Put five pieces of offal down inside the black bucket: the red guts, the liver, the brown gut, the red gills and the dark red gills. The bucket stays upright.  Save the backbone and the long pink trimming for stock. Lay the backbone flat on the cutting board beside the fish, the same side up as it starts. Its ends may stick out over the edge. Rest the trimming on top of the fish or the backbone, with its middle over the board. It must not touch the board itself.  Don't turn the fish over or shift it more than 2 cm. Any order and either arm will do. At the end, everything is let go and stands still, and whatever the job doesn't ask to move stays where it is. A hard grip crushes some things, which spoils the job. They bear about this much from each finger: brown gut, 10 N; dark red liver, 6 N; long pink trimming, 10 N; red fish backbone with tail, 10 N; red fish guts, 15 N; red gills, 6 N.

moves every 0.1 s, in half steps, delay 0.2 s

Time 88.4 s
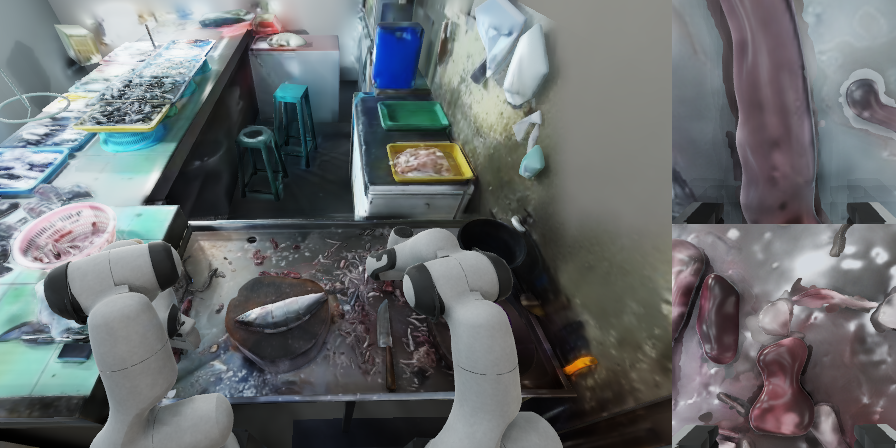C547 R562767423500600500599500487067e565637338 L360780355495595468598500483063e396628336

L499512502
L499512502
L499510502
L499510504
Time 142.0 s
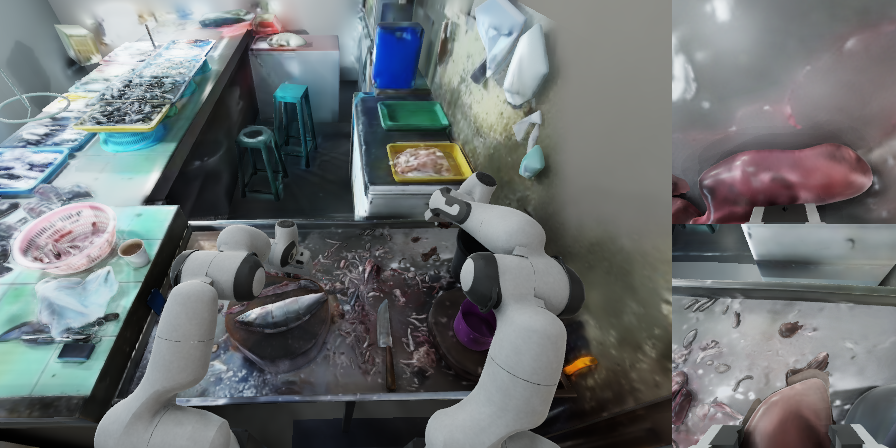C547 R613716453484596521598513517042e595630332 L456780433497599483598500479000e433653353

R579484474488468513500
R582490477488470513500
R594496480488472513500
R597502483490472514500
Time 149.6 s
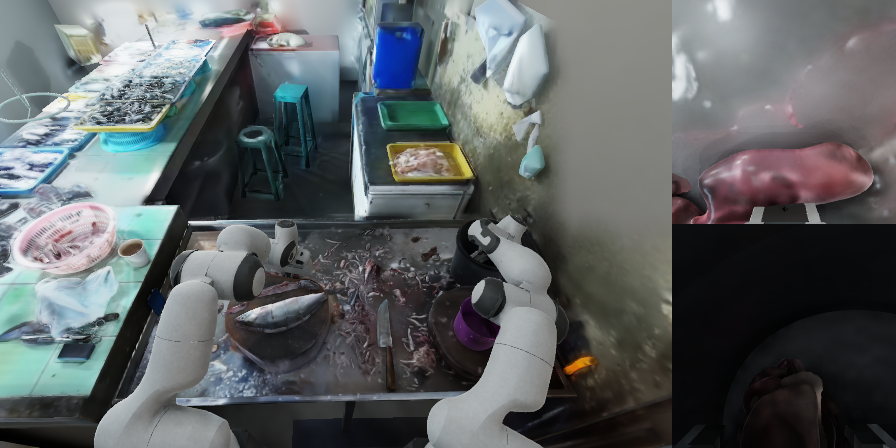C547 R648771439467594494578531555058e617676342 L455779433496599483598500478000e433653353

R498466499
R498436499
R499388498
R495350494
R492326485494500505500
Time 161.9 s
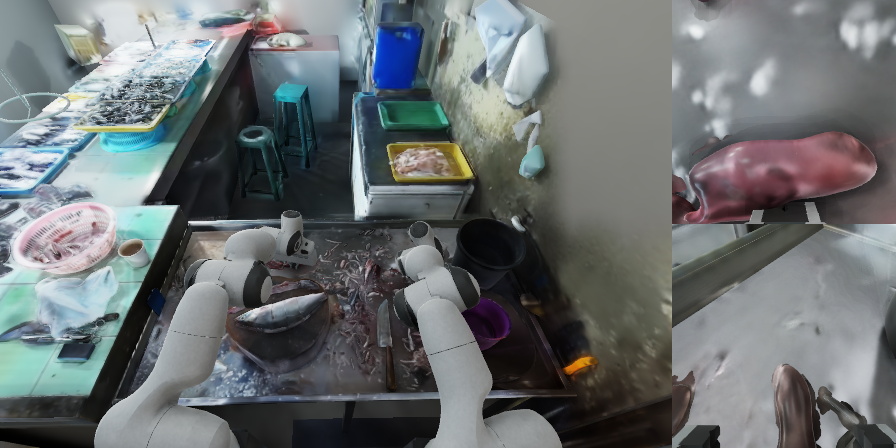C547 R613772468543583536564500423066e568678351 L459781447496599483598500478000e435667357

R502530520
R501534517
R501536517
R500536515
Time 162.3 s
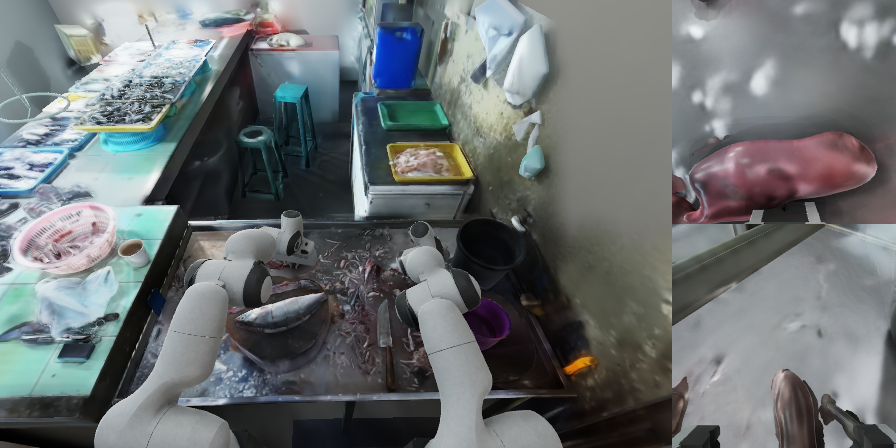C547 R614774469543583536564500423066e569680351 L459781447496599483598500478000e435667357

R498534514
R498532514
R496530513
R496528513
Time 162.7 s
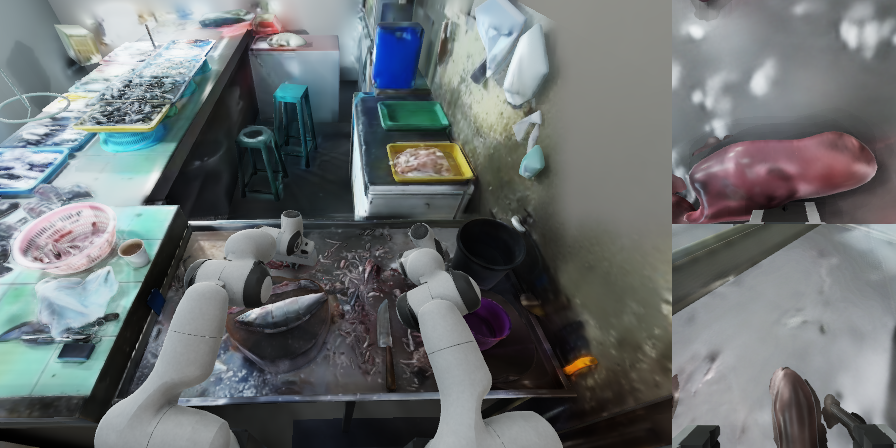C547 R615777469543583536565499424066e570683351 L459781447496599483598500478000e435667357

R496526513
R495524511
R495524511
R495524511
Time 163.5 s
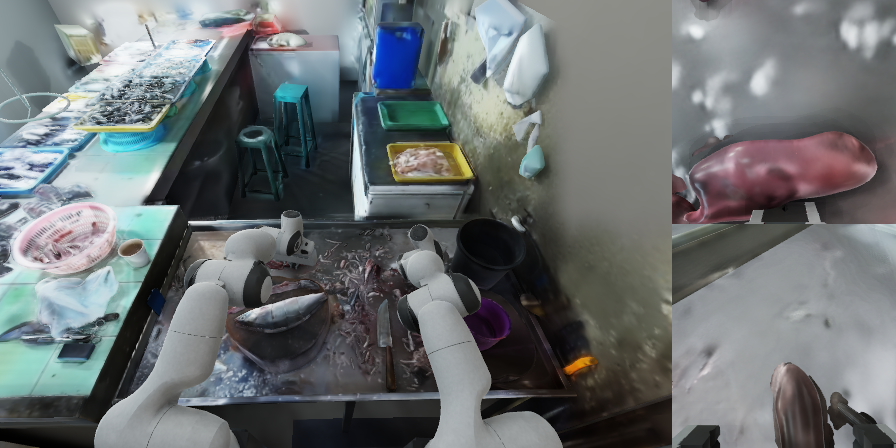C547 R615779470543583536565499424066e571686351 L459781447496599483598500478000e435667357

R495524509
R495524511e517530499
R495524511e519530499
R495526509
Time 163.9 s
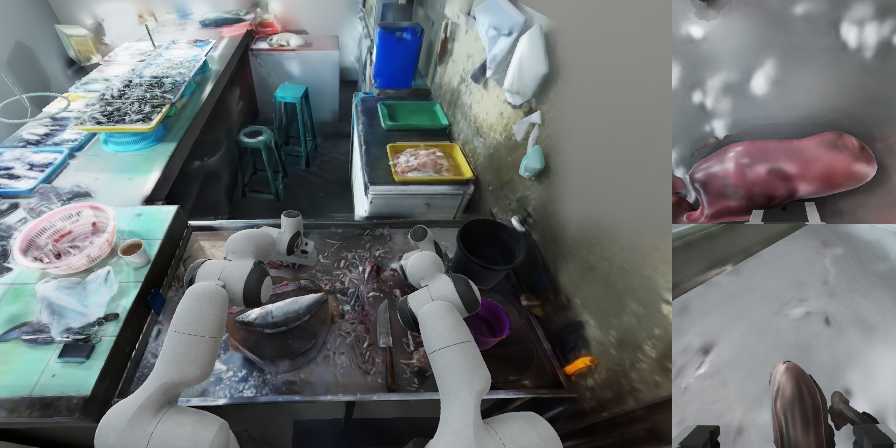C547 R615780470543583536565499424066e572687351 L459781447496599483598500478000e435667357

R497524510
R497526510
R495526509
R493528508
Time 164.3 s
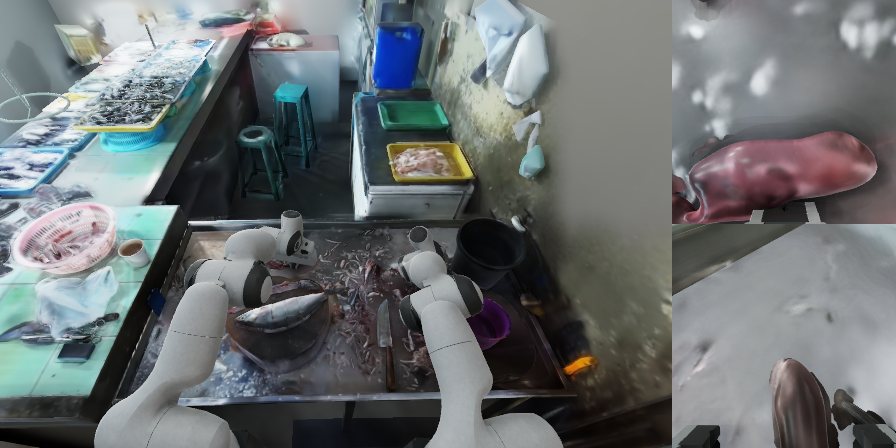C547 R615781470543583536565499424066e573687351 L459781447496599483598500478000e435667357

R494532507
R494534507
R494538507
R494536505
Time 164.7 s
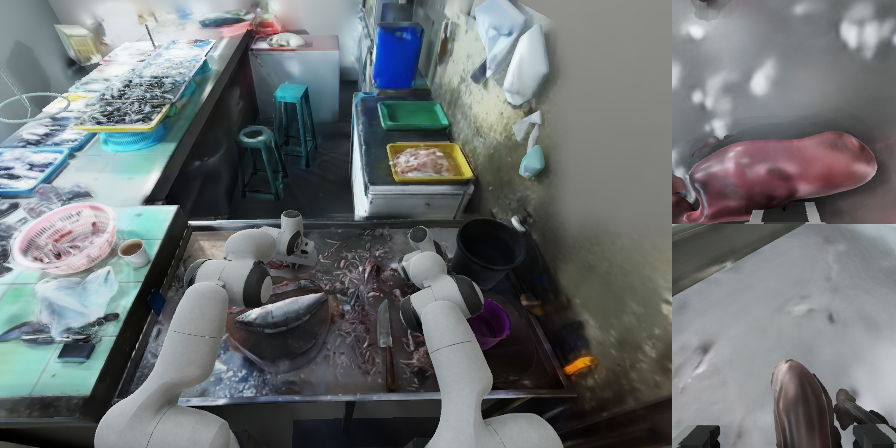C547 R615781470543583536565500424066e574688351 L459781447496599483598500478000e435667357

R494534505
R493534502
R493534502
R493534502
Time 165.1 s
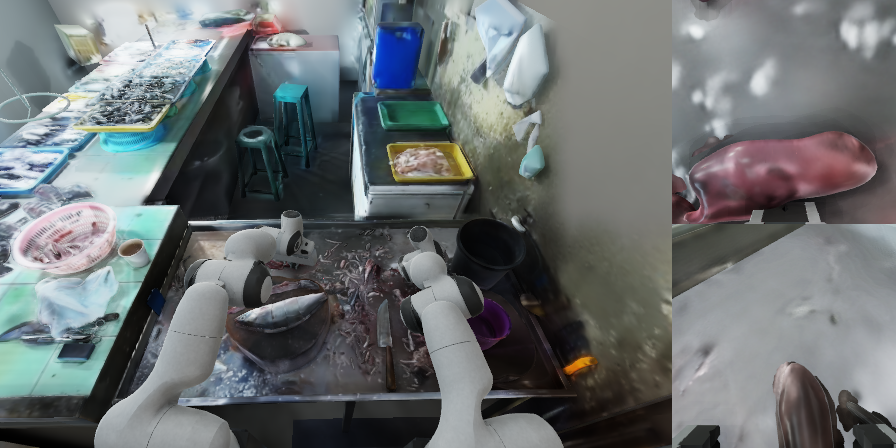C547 R615781471543582537565500424066e574688351 L459781447496599483598500478000e435667357

R500500500500500500500
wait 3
R496504499
R496506499
R496504499
R498502499500500500465
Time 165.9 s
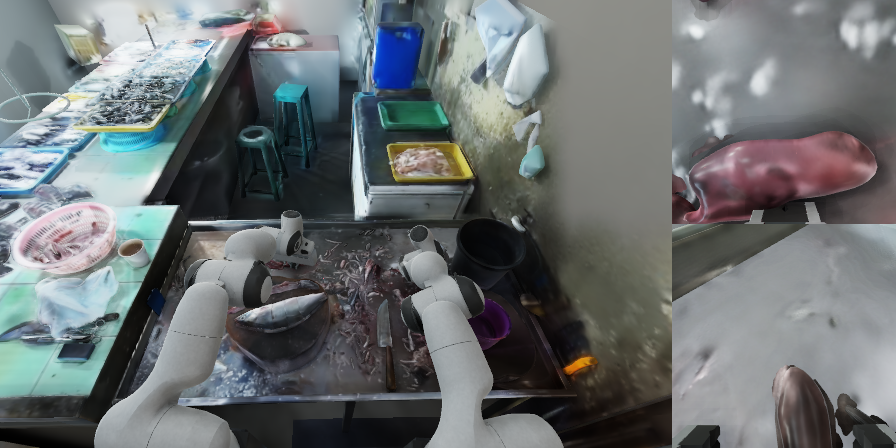C547 R615781471543583537565500424066e574688351 L459781447496599483598500478000e435667357

R501502498500500500465
R501502498500500500478
hold
hold
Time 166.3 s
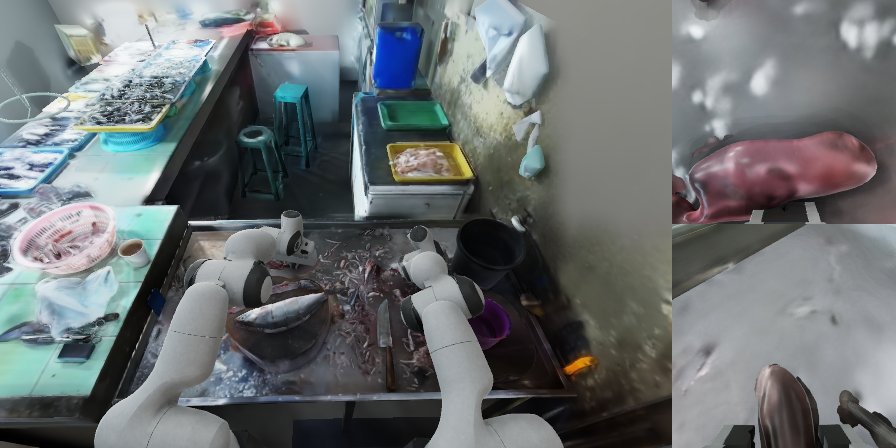C547 R615781471543583537565500424028e574688351 L459781447496599483598500478000e435667357

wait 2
R499492498 L499490502
R495482496 L499480502
R490464491 L499466502
R483448489 L500452500
R484454489 L500454500498508499540
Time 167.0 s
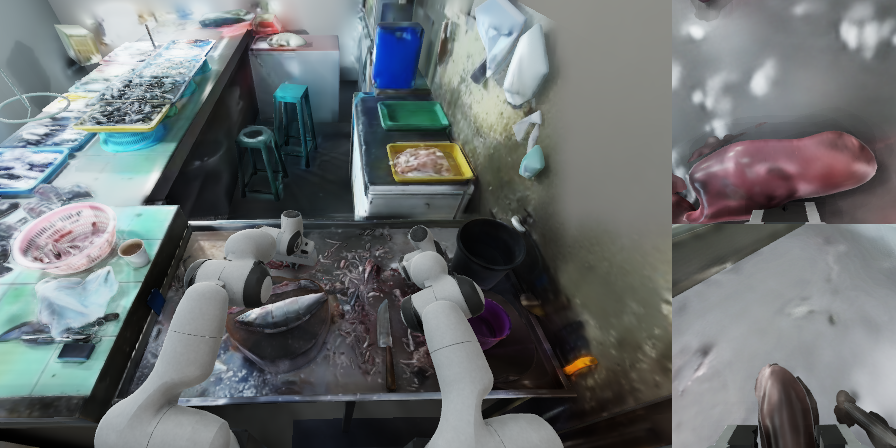C547 R615780470543583536565500424028e574686351 L459780447497599484598500478000e435667357

R488466490 L501458498499518498540
R494482492 L500466494499532498540
R500492494 L500470492501542496524
R501496496 L500472492501548496508
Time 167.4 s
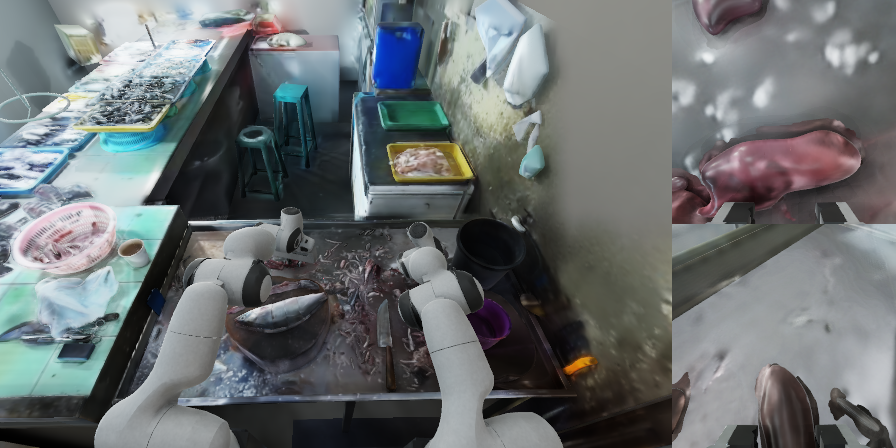C547 R613775470543583536564500423028e571681351 L460777449497599485596499471047e435665356

R501496498 L502472494503552497500
R499494502 L501470496505554497500
R499494504 L501470496506554495500
R499494504 L500470494506554495500
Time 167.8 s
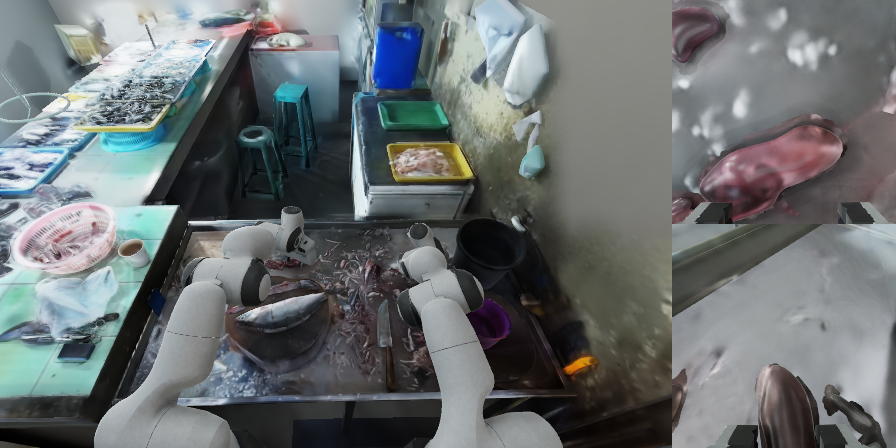C547 R613775469543583536565500424028e571680351 L460775449496599487586497449054e434664356

L500470494506554495500
L500470494506554495500
L500470494506554495500
L500470494506554495500
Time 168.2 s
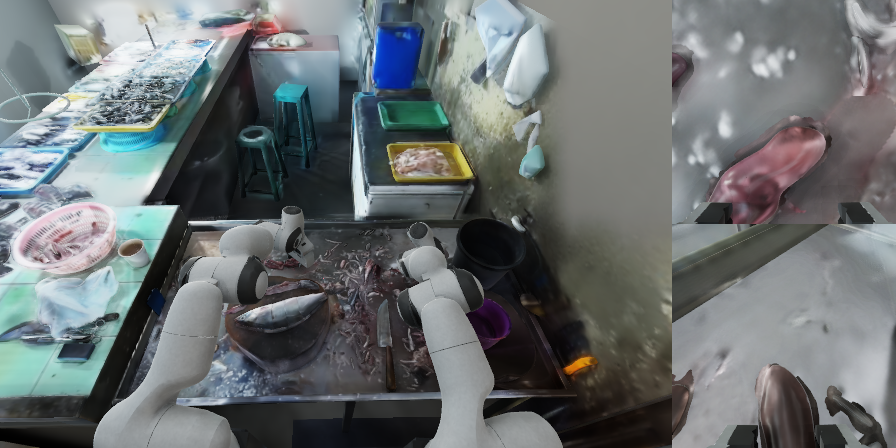C547 R613774469542583537565500424028e571679351 L461774450496600491569496428054e433663356

L502470494506554495500
L502470494505554497500
L502470494505554497500
L502470494506554495500
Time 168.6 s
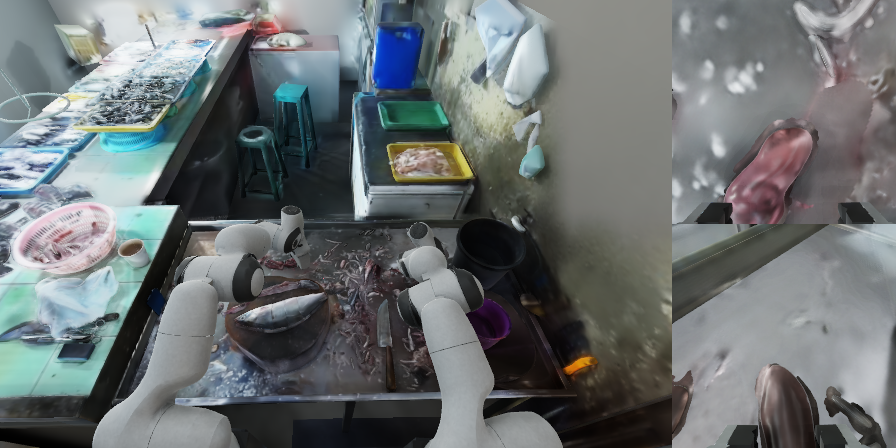C547 R613774469543583537565500424028e571679351 L461772451497600494547496412054e431661356

L501470496506554495500
L499470496507554496500
L499470496507554496500
L500474492505540497500
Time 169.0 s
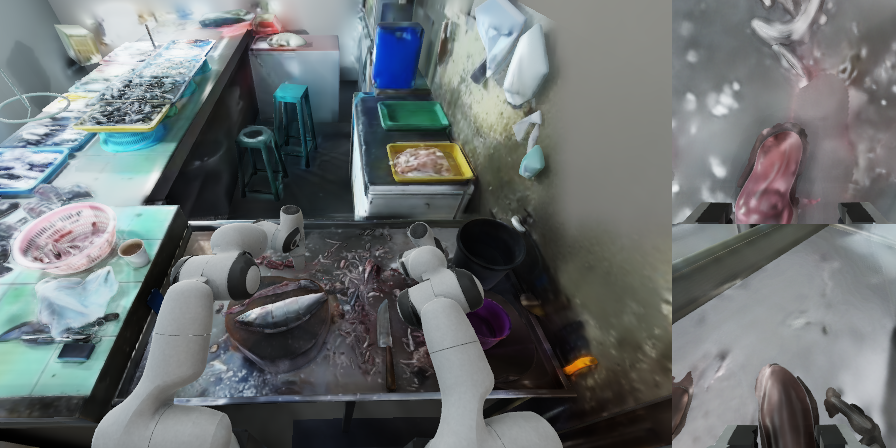C547 R613774469543583537565500424028e571679351 L462771452499600497522497402054e429660356

L501476490502524499500
L499478489502512501500
L500480492501506502500
L498480491503504503500
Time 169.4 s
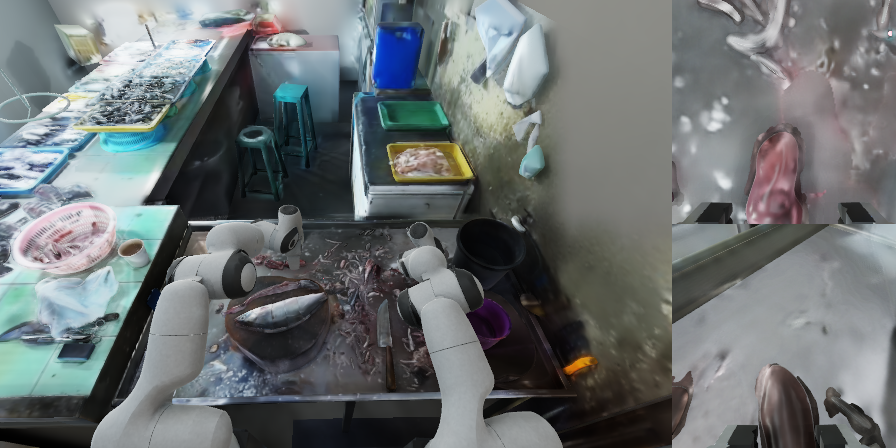C547 R613774469543583537565500424028e571679351 L462770452501600498507498400054e427659356

L498480491
L498482491
L498486493
L497492495
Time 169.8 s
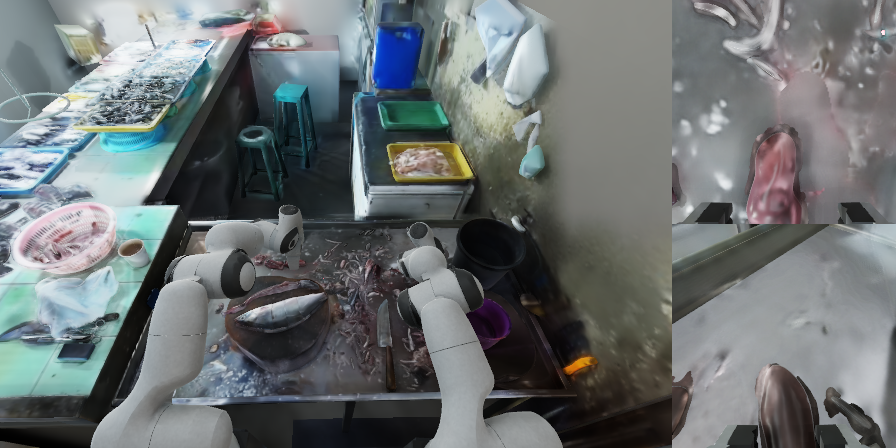C547 R613774469543583537565500424028e571679351 L462768452500600499504499400054e426657356

hold
hold
L501506502
L503504503
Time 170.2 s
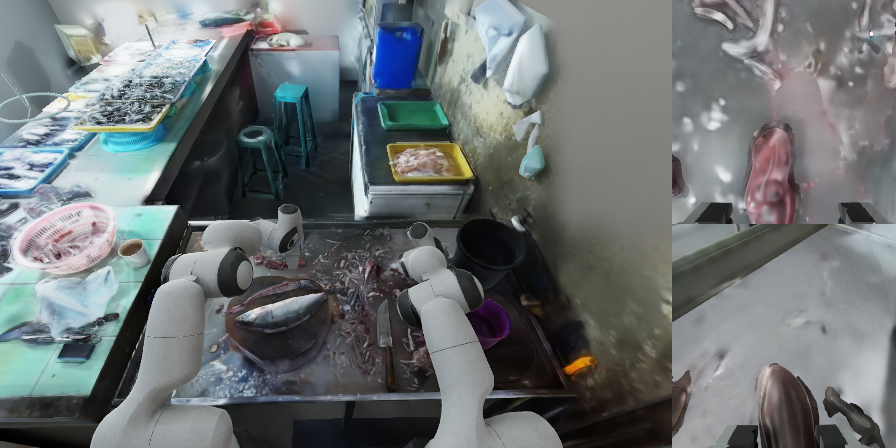C547 R613774469543583537565500424028e571679351 L461767451500600500505500400054e426655355

L503504505
L503504505
L501504504
L501504504
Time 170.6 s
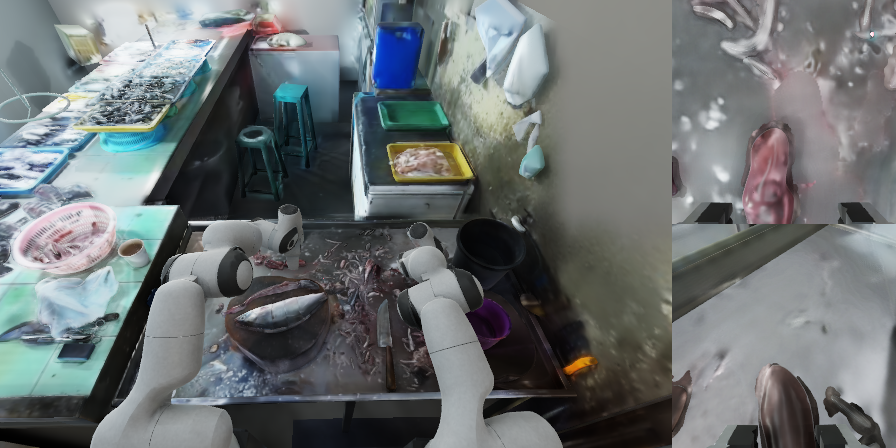C547 R613774469543583537565500424028e570680351 L461767450500600500505500400054e426655355

L501504504
L501504504
L501504504
L501504504
L501502504
L501502504
L501500504
L501500504
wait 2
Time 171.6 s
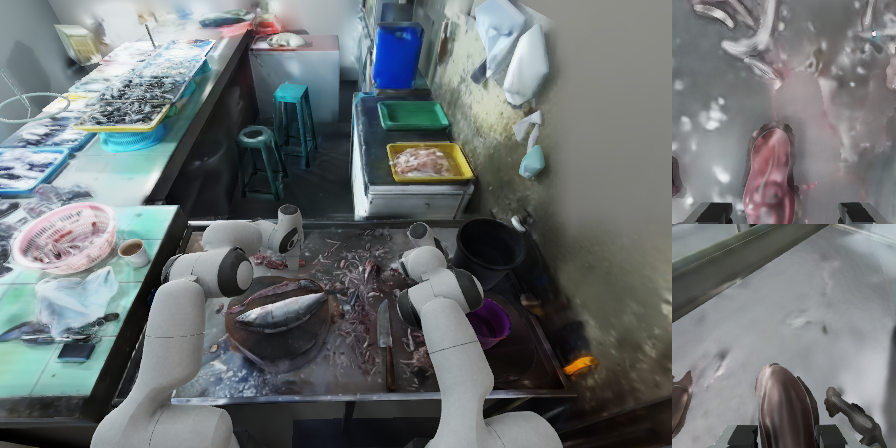C547 R613774469543583537565500424028e570680351 L461768451500600500505500400054e426656355

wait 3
R496472501
R491442502
R481398501
R474364496
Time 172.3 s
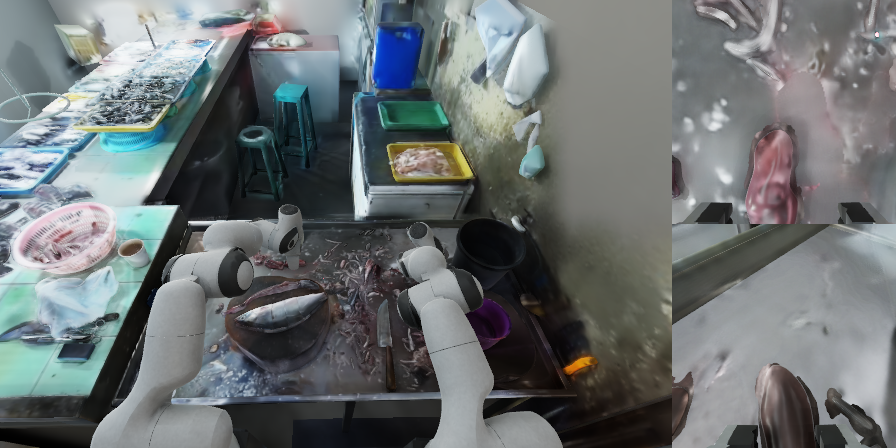C547 R613773470543582537565500424028e570678351 L462768451500600500505500400054e426656355

R464344481
R458340466493500502500
R456360451488484507500
R457380441483470509500
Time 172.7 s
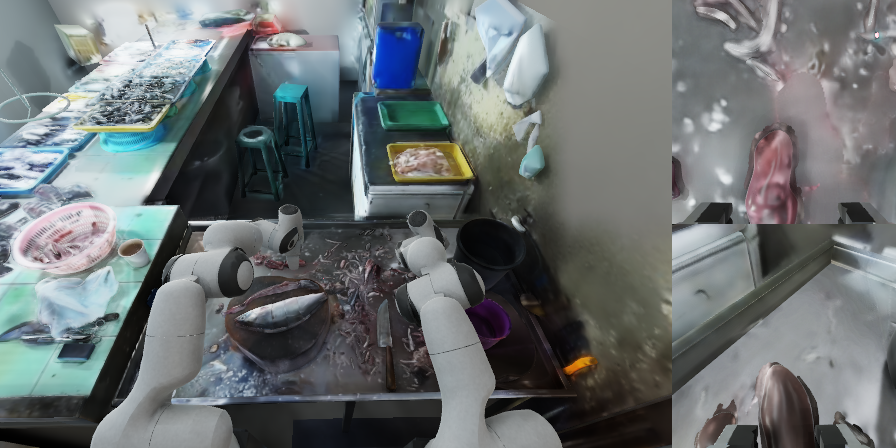C547 R609753474544581540565502424028e568668350 L462768451500600500505500400054e426656355

R458400431479458513500
R455408428476452516500
R449410426478446516500
R445408425478444516500
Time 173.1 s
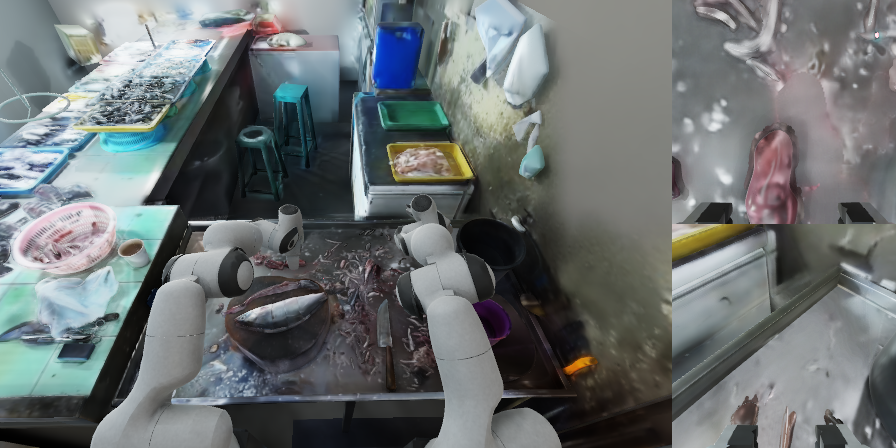C547 R605736471536584540575500433028e568651345 L462768451500600500505500400054e426656355

R452412423479442515500
R458416423481442515500
R474426425481442515500
R486434427483442516500
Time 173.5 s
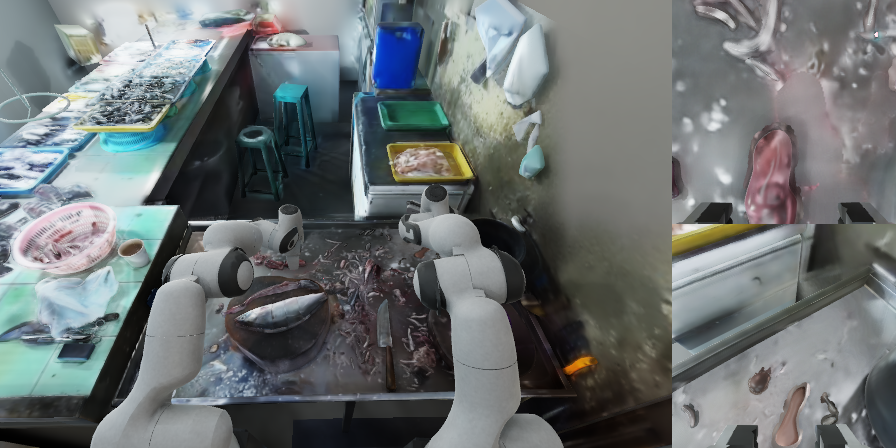C547 R601725465520590539588500453028e575637339 L462768451500600500505500400054e426656355

R504444432485442516500
R517452436485440514500
R533464439485440514500
R544472442487442515500
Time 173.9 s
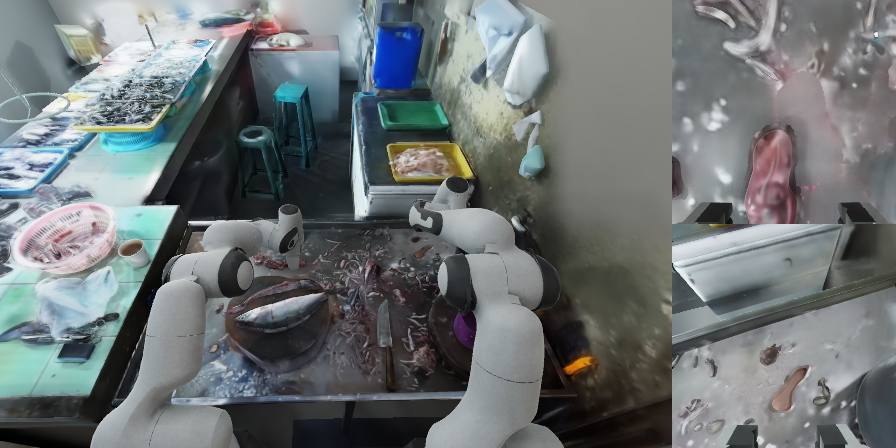C547 R605718458504594533597505476028e585629333 L462768451500600500505500400054e426656355

R555478450488442513500
R559480457490444514500
R538480472495456511500
R537480480495456511500
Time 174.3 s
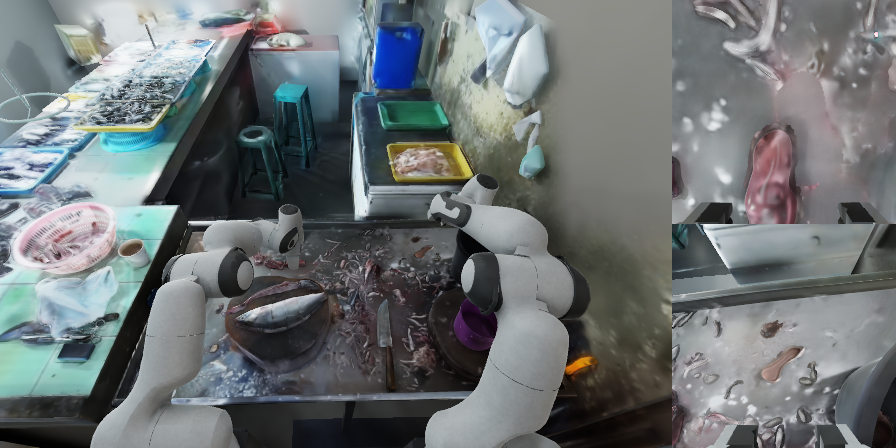C547 R617716450490597524599511500028e594627330 L462768451500600500505500400054e426656355

R541484483495452511500
R530488492495460509500
R544492492495458511500
R553494491495456511500
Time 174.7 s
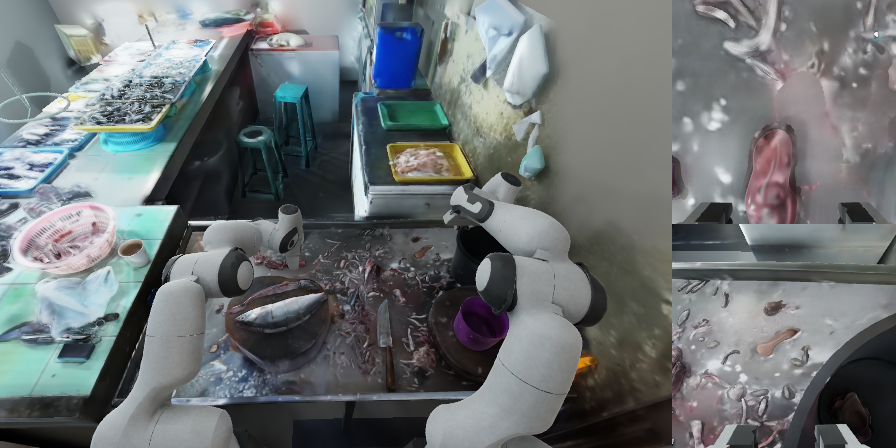C547 R626715445481597516597516517028e601628329 L461768451500600500505500400054e426656355

R539494497497462510500
R544494499497462510500
R542492498497462510500
R540492499497462510500
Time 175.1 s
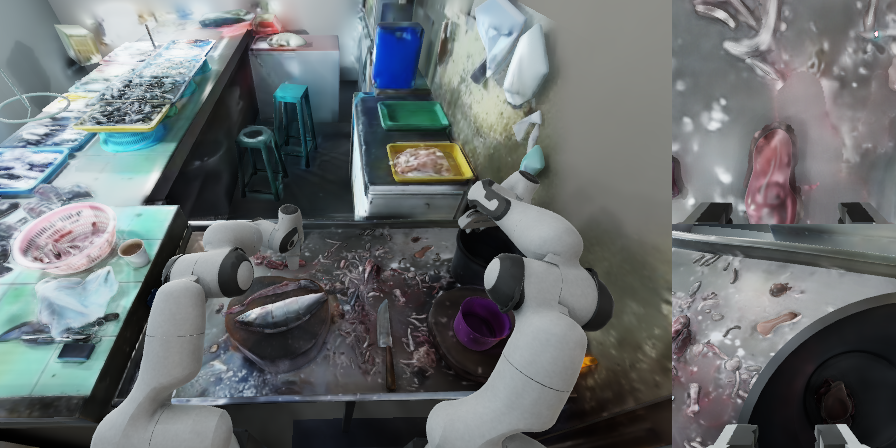C547 R635715442474596508592522531028e606633330 L461768451500600500505500400054e426656355

R528492504500470506500
R525492506501474504500
R521492506499474504500
R520492504499474502500
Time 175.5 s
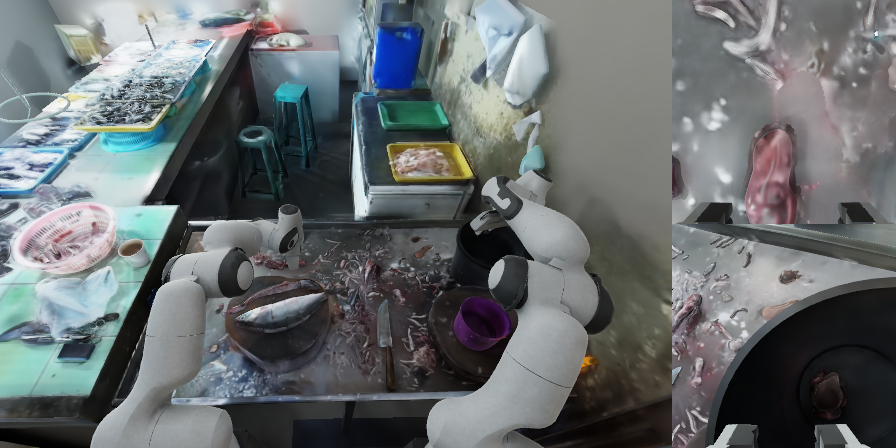C547 R642715440469595502587527541028e611638332 L461768451500600500505500400054e426656355

R519492506499478502500
R517492505501480502500
R515492505502482501500
R515492505502482501500
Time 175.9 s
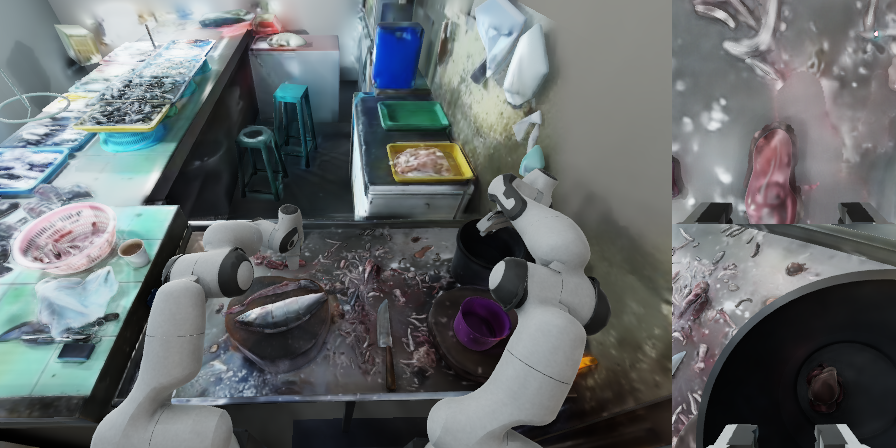C547 R645715439467594498583530547028e613642333 L461768451500600500505500400054e426656355

R515490505500482500500
R511490505502484501500
R506490508502486501500
R502492509502488499500
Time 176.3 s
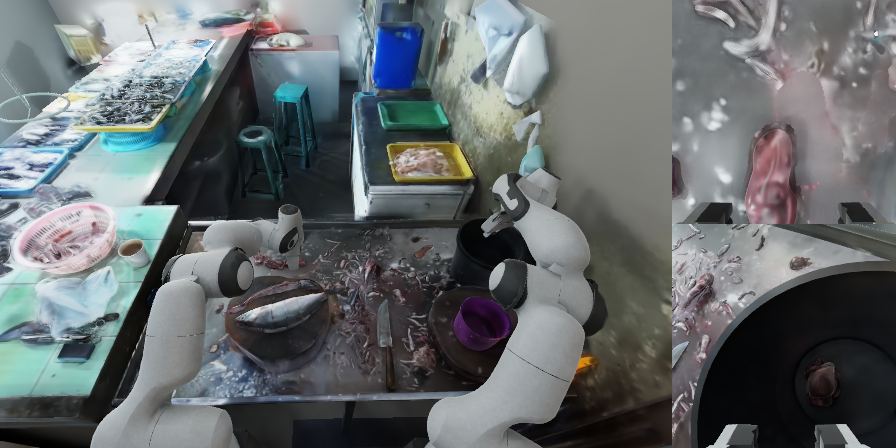C547 R648715438466594495580532551028e614645334 L461768451500600500505500400054e426656355

R498490508502490499500
R496490507502490499500
R496490507504490499500
R496490505502492499500
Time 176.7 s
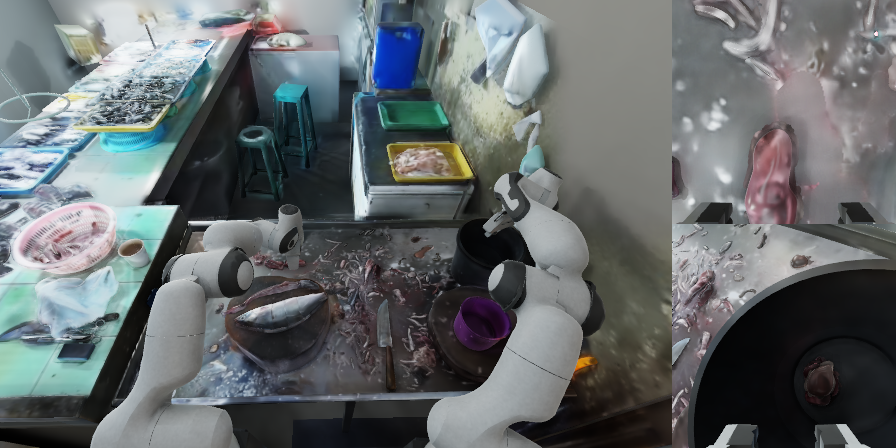C547 R649715438466594494579532552028e615647335 L461768451500600500505500400054e426656355

R499494502
hold
hold
hold
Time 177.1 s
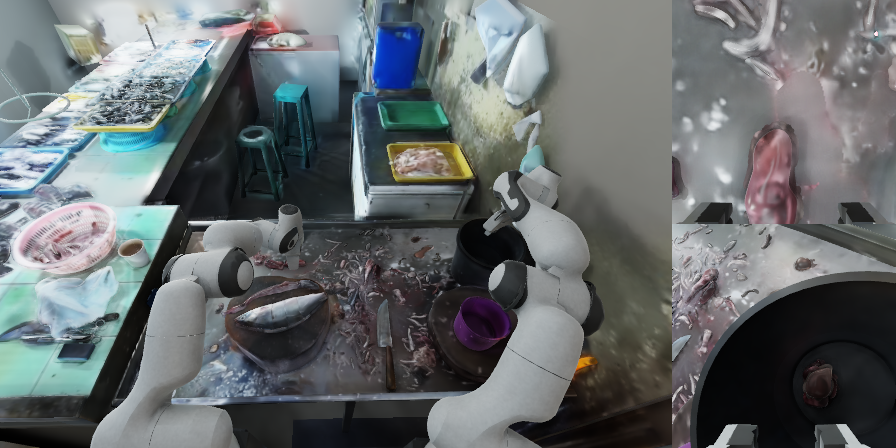C547 R648714439467594494577531555028e615648335 L461768451500600500505500400054e426656355

hold
hold
hold
hold
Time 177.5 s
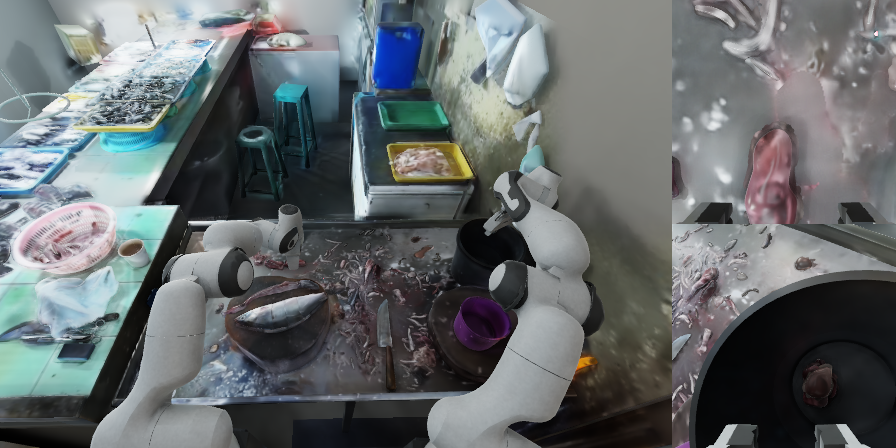C547 R648714439466594494577531555028e615648335 L461768451500600500505500400054e426656355

R479500508503510497530
R460500515504520495530
R434500524507534492517
R411498525510544488500
R423494512507538490500
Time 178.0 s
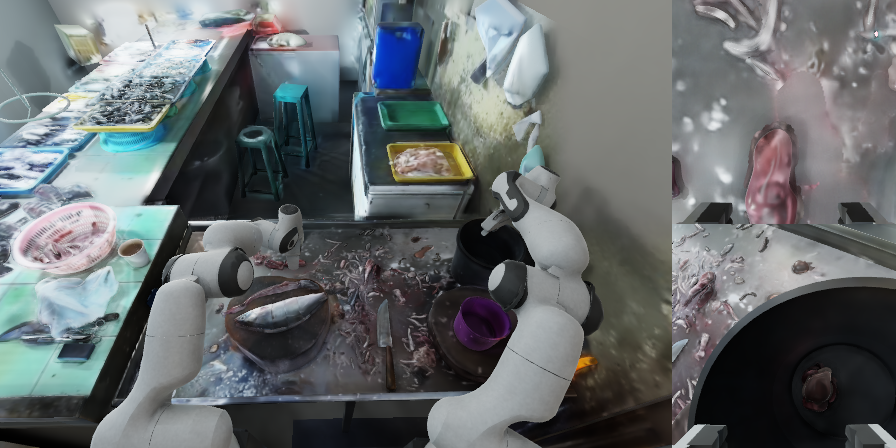C547 R646715442468595497581529551059e614646335 L461768451500600500505500400054e426656355

R420490503507540490500
R421490499507546490500
R440492492507540492500
R435494493507542492500
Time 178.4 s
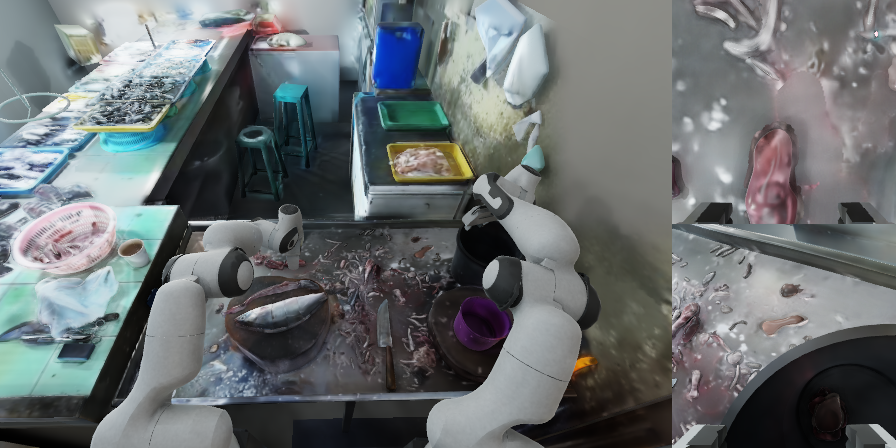C547 R633715448473596507590523538059e608640334 L461768451500600500505500400054e426656355

R432494496507546490500
R448496493507540492500
R439496494507544490500
R434494497510548488500
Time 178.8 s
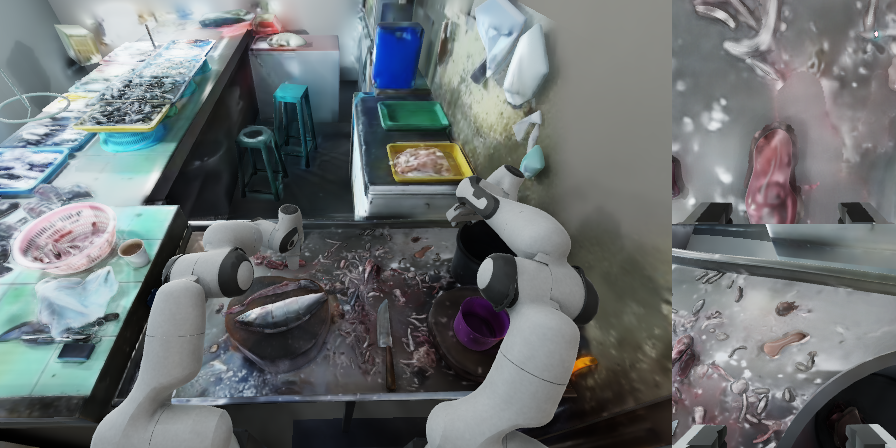C547 R622715452478597514596519523059e602635333 L461768451500600500505500400054e426656355

R450494493507542490500
R443496495508544488500
R442496497508548486500
R461498492508540488500
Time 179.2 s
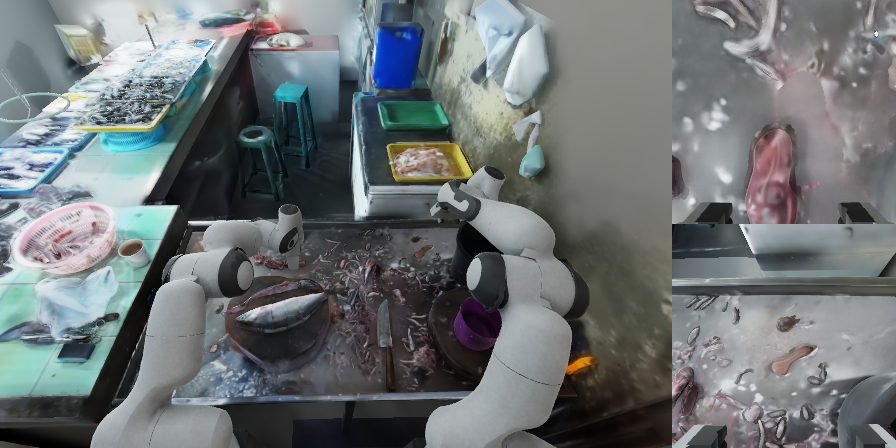C547 R611715455484597520599515506059e596632333 L461768451500600500505500400054e426656355

R459514490508542486500
R462532488510548486500
R470556489511554484500
R474572490513556485500
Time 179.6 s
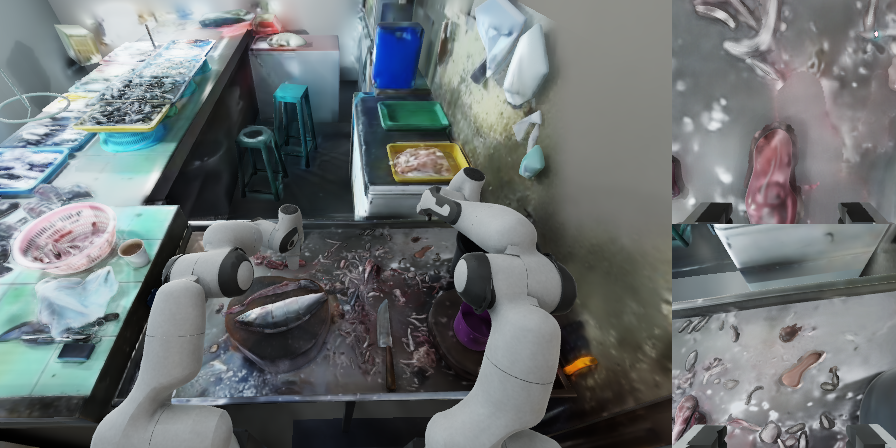C547 R602717458494597525599510488059e589631334 L461768451500600500505500400054e426656355

R490556491512542487500
R506564495512542487500
R518570501512546487500
R525556501512540489500
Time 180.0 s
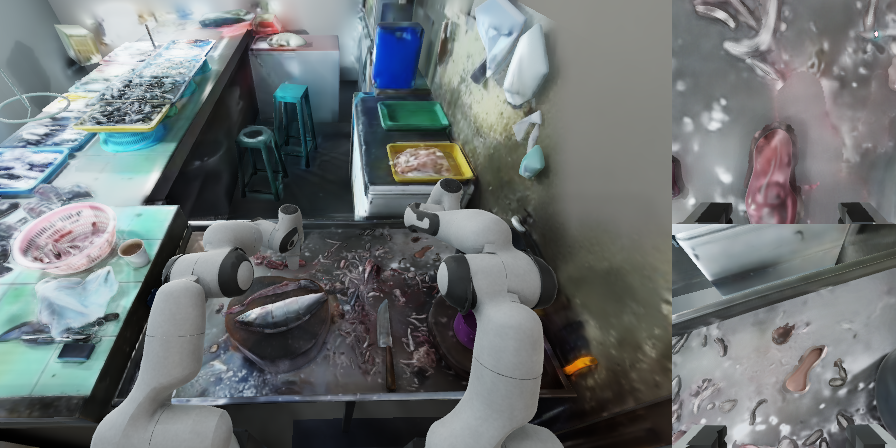C547 R596727458505596528595505468059e581633336 L461768451500600500505500400054e426656355

R521566506514542489500
R519572512514544488500
R521554515514538488500
R519562520515540486500
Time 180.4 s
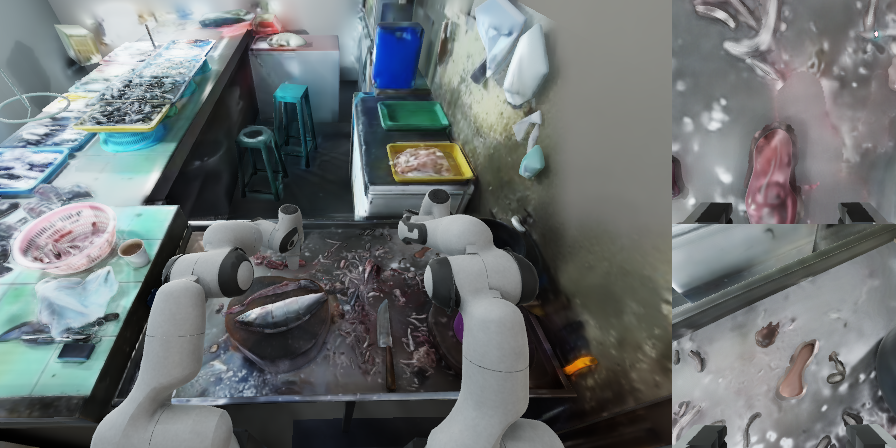C547 R597738458514595529587501451059e576639340 L461768451500600500505500400054e426656355

R520568525517544486500
R522552523516536488500
R525560528517540486500
R529560530517542486500
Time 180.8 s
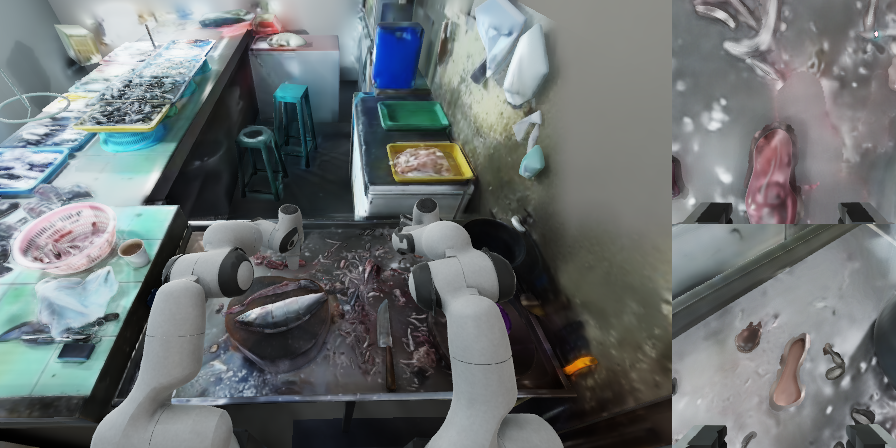C547 R596749459524593527577499436059e570647344 L461768451500600500505500400054e426656355

R529548528517536486500
R529546528514526489500
R532538526511516493500
R534530525510512495500
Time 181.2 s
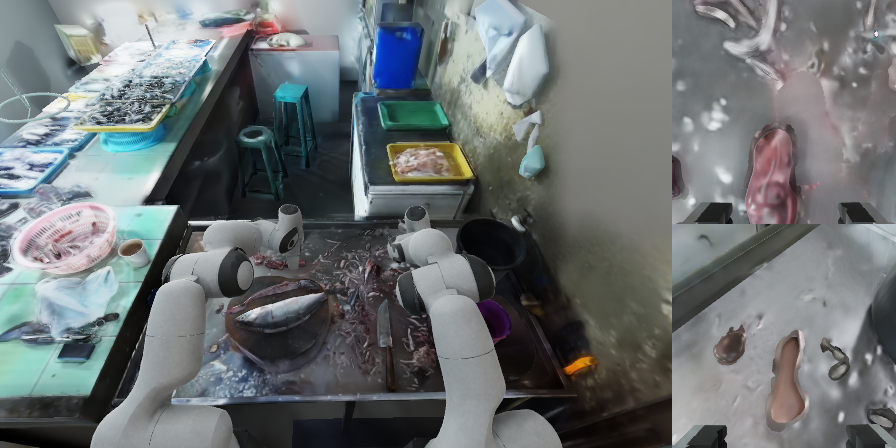C547 R597759462533591527567498426059e566657347 L461768451500600500505500400054e426656355

R535522523509510497500
R534516521509510498500
R532512518509508498500
R530508517506508500500
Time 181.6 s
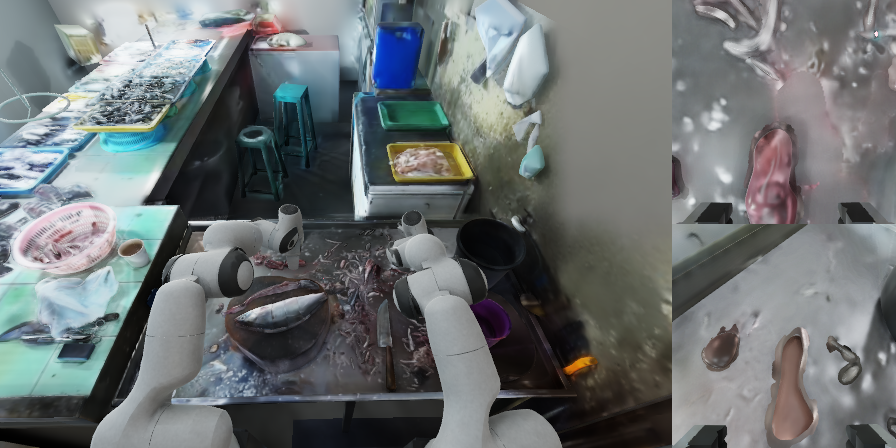C547 R599765464535590527566497425059e566664349 L461768451500600500505500400054e426656355

R527508514506508500500
R525508514506508500500
R526508512506510500500
R522504509506510502500
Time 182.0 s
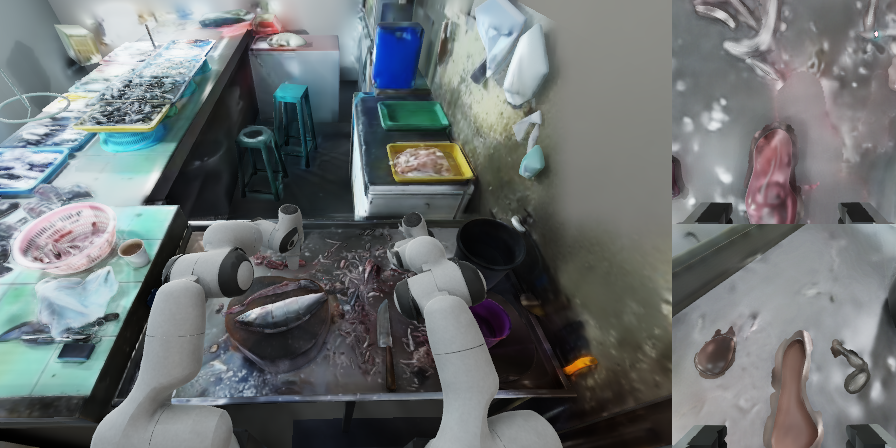C547 R600768465536589528566497425059e567668350 L461768451500600500505500400054e426656355

R522498509506510502500
R521492506506508502500
R519488506506508502500
R518488503506508502500
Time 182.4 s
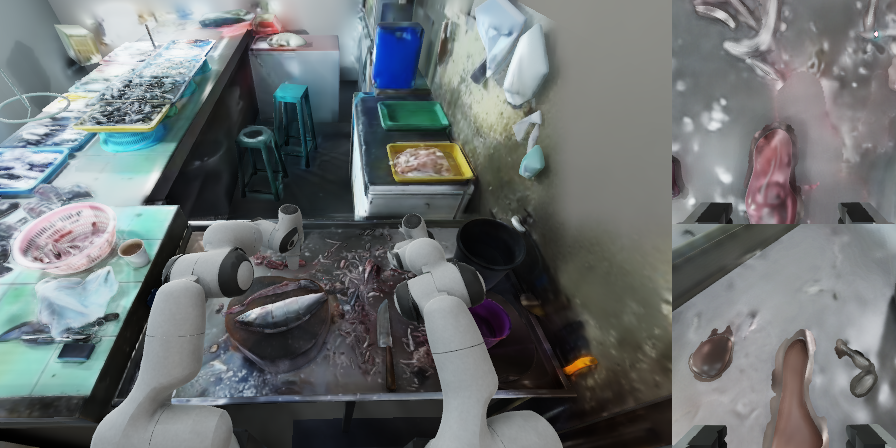C547 R601769466536589528565497424059e568670350 L461768451500600500505500400054e426656355

R518488503506508502500
R518490503504508499500
R514492502504506499500
R508494500
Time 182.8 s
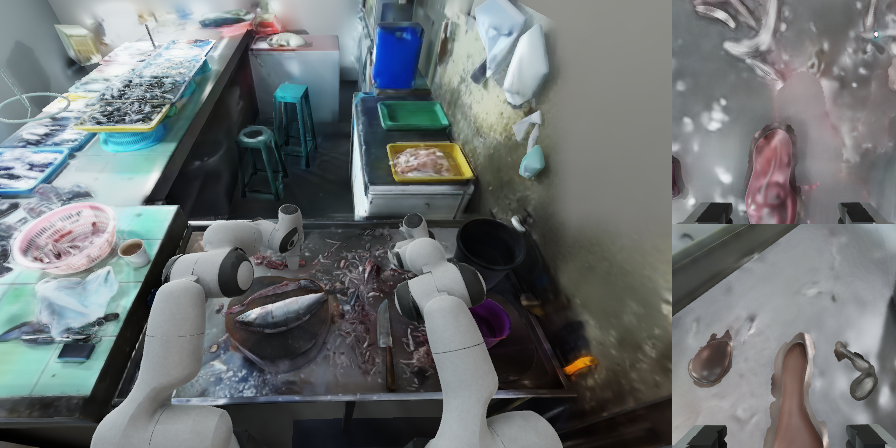C547 R602769466536589528564499423059e568670350 L462768451500600500505500400054e426656355

R500498500
hold
hold
hold
